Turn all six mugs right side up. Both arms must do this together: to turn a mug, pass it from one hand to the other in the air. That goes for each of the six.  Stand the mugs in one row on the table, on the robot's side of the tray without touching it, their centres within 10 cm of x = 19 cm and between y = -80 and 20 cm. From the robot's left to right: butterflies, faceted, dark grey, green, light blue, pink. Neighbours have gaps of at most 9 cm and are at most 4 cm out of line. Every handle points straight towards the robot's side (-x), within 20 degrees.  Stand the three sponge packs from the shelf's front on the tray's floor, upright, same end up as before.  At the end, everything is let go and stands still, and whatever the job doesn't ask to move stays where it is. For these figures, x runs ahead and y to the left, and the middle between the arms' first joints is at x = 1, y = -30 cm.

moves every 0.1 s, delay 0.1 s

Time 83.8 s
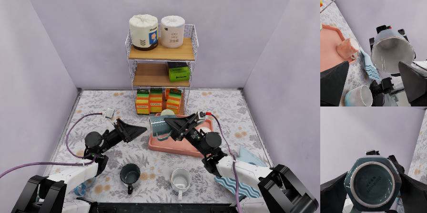C551 R499647348430480569495597523078 L480655345582486555517413453086

L517496512501498500486
L512490514503497500486
L510487513504497499486
L509487512504497499486
L509489511504497500486
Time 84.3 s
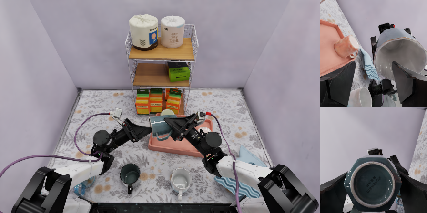C551 R499647348430480569495597523078 L486658346583488554517412456063

L508489510504498500486
L508488511504498500486
L506489510504498499486
L504490508503498499486
L502490507504498499486
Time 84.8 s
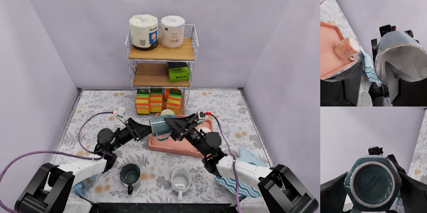C551 R499647348430480569495597523078 L489658348583489555517412456038

L501488506504498499486
L500488506504499499486
L501488505504499499486
L500489505504499499488
L500494503503499500491
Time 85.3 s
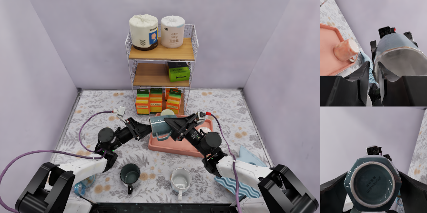C551 R499647348430481569496597523078 L490656349582487556517413454011

L499497502501499500493
L499498501501500500495
L499498501501500500495
L499499501500500500495
hold
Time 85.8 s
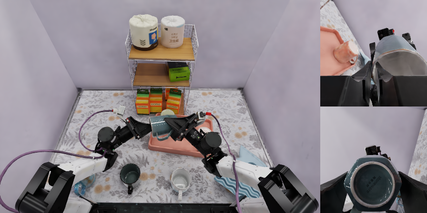C551 R499647348430481569495597522078 L490655349582487555518413453008

hold
hold
R500499500501500500514
R500500500501500500513
R500500500501500500513
L500499499500500499495
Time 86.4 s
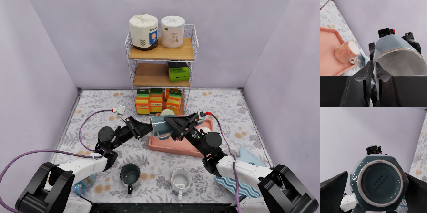C551 R499646348430479569494597523089 L490655349582487555518414453007

R499502500 L501499499500500499495
R499502500 L501499499500500499495
R500502500
R514503506499501499500 L493499497500501504495
R528504511499501497500 L486499494500502509495
R528504510 L487499492500503510495
R529506519497505491500 L480499489500504516495
R521512524494508485500 L476502486500505520495
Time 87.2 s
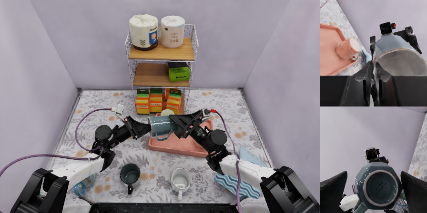C551 R505645350430478569496596526091 L487654348584491554522414453007

R513521530490509478500 L470504482500507525495
R510529536487512473500 L467503478501509528495
R507546538483513469500 L469503474501512529495
R508558539479515467500 L470505471500513529495
R510563540478517466500 L470511467498514529495
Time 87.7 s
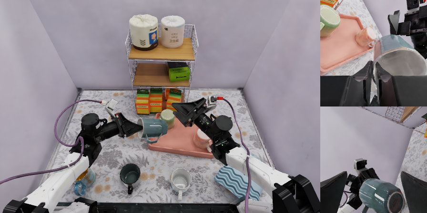C551 R508637359434486574514594531091 L475653346584516553545425451007

R512566542478518465500 L469515464497514529495
R511567531479514472500 L479513468497513521495
R511569527479514471500 L479512466497514520495
R511568525479515471500 L477513467496514521495
R509563528480516468500 L471512468497513524495
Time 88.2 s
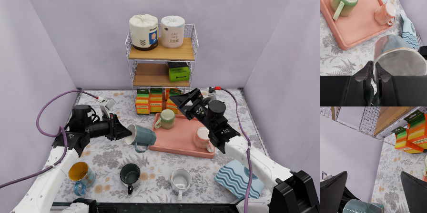C551 R510641371446508584542589519091 L463656340578543545562442448007

R508561527481516467500 L468511469498513525495
R510565524481517465500 L467515466497513526495
R512568521480518464500 L466518465496513527495
R512569518480518464500 L466520466495512527495
R513568515480519464500 L465521467496512527495
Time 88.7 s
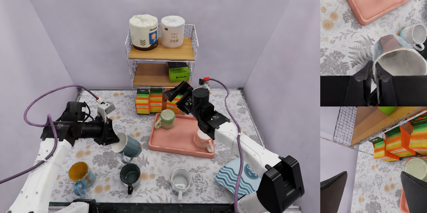C551 R508646382464527589566575505091 L450660334564567538572465441007

R514568512481519463500 L465522468496511527495
R515567509481519463500 L464522469496511527495
R515567506482519462500 L463523470497511527495
R516566503482519461500 L463525470497511527495
R518562500483518463500 L470534472497509522495
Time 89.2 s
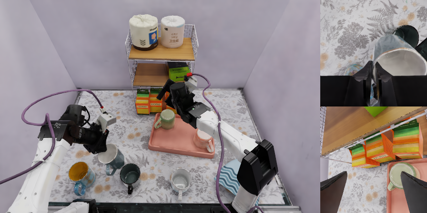C551 R503655389488541590584553487091 L436667327540586532574490433007

R520558498483517465500 L477544473496508517495
R523555496484516467500 L482550478495506514495
R524553496484516467500 L489547487498505509495
R523553494485515468500 L495541495500504505495
R522553492485514469500 L500534498501504501495
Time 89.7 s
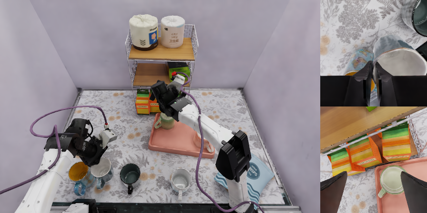C551 R501662394511547587591531472091 L427683320523594526571502430007

R524549488486512473500 L502524499502504500495
R525548487487510476500 L503517498501504499495
R526545486489509480500 L503512497501503499495
R525543488490508482500 L504511495500503499495
R522542489491507484500 L504512493499503499495
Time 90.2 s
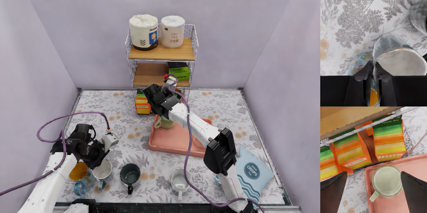C551 R501669395524549584592515465091 L426690321522593528571505429007

R520543489491507484500 L504511492498503499495
R520545488490507485500 L504511491498503498495
R519546488490506485500 L504510491498503498495
R519546488490506485500 L504511491497503498495
R520543488491506485500 L504509490497503498495
